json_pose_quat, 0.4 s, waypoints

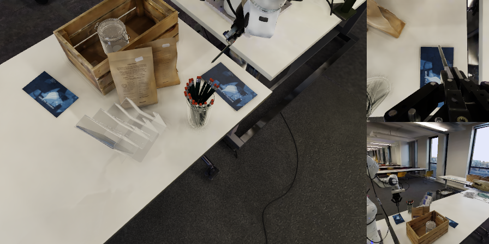R 289 183 202, 0 -32 -95, -100 0 0, 6. Camera 789 527 827, -31 -34 -89, -74 67 1
{"arm": {"position": [0.289, 0.183, 0.202], "rotation": [0.117, 0.696, -0.699, 0.114], "gripper": 0.006}}

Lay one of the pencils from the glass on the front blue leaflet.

{"arm": {"position": [0.294, 0.288, 0.073], "rotation": [0.124, 0.694, -0.699, 0.122], "gripper": 0.000}}
